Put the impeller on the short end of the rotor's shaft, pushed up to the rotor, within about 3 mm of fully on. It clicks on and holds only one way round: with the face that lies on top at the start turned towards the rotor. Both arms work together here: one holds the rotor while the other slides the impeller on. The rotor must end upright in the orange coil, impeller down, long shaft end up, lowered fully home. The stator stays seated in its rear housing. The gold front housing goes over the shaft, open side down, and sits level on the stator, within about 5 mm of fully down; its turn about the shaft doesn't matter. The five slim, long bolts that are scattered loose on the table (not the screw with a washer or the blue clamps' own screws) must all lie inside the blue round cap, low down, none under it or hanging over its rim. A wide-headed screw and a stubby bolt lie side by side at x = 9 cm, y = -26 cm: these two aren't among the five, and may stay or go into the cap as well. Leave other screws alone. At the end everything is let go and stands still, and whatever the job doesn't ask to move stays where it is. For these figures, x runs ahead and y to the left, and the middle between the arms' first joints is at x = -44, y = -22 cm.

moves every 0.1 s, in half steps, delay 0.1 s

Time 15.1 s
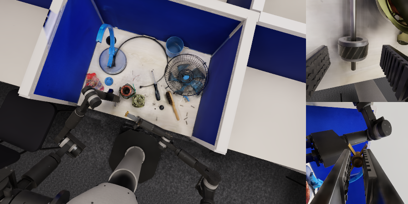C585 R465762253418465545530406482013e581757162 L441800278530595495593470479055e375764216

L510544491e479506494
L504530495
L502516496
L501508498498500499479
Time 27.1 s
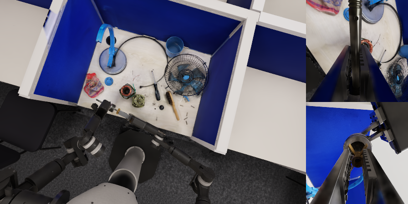C585 R453756257418465545531406482013e573757167 L437751268507582556558451565008e389763209

R484492508
R483492510
R486494507
R490496504
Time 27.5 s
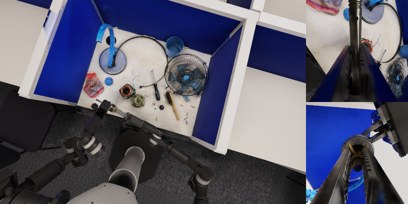C585 R450754259418465545531406482013e571756168 L437751269507582557558451565008e389763209

R495498502
hold
hold
hold
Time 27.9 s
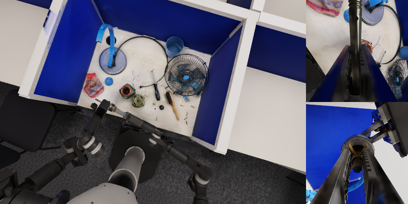C585 R449754259418465545530406482013e570756169 L436751269506582557558451565008e388763209

R497498501
R497498501
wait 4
R499500502500498500514
R499500502500498500514
R500498500500500500507
hold
hold
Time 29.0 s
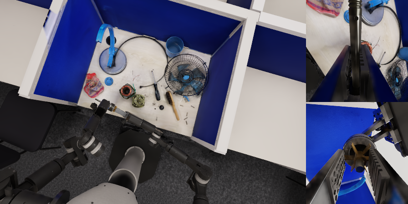C585 R449755260418465545530406483026e569756170 L436751269506582557557450566008e388763209

hold
R506506491
R511510485
R524516484496498500500
R536520487492500503500 Le488496519
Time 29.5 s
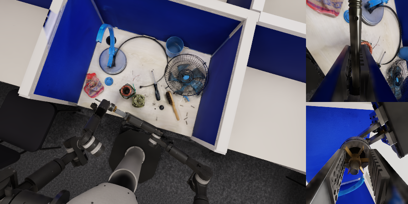C585 R449754259418464545531407483026e570756169 L436751269506582557557450565008e388763209

R541528500478502511540 L503502503506506502493e475500520
R542534508465502516540 L503504510510510506493
R536540519452502523537 L509510515521520511493
R531544530439502529517 L518512525533528514493
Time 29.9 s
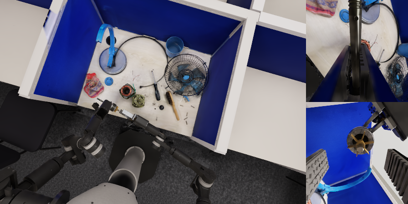C585 R458760259422466552540409501069e575758164 L439751270509578562563448557008e383763212

R526542532436500530500 L518518531538534518493
R526540532437500533500 L519520532541538521493
R523540533435502532500 L519524534543538522493e394506500
R519536534435502532500 L518528535543538522493e396502494
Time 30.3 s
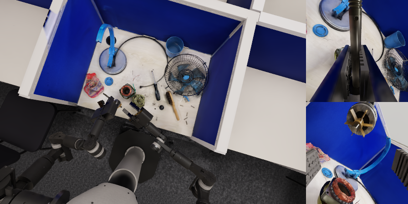C585 R464769266429479567560432542079e575760160 L446752277520557580581444520007e364764215

R521534534437502533500 L519530534541538521493
R523538533436500530500 L516528535541538521493
R524534531443502529500 L515524537543536522493e406474520
R525530530451504525500e477514482 L515524538543536522493e416472515
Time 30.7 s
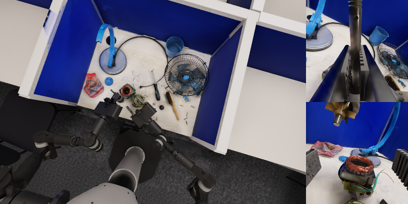C585 R469779274433499574572475565079e574761157 L453755284540532586587457476007e343762218

R516522519467502517500 L518530535539536520493
R510508513483502510500 L515530538539536520493
R504504506492500503500e483508489 L512530535534530516493
L507536531529524514493
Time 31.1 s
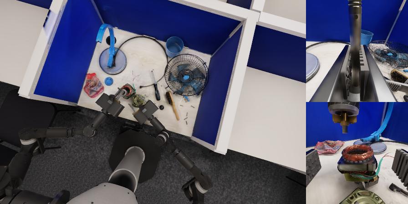C585 R472783277433508574574498567079e571763154 L459759289561512579579483441007e329755223

L505542519516516509493
L504544510505506504493e499504491
L501532503e504512484
L498526499
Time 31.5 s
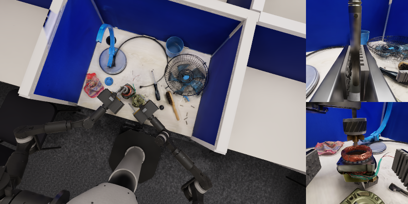C585 R472782277434508574575499567079e570764154 L460767293568506573573496432008e326753225

L497514501
L497506501
L497502503
L497502503
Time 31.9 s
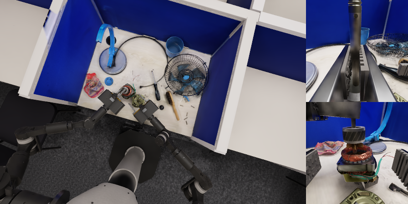C585 R472782277434508574574499567079e570764154 L460770292568507573573496432008e326754223

hold
hold
hold
L494500509
L492498519
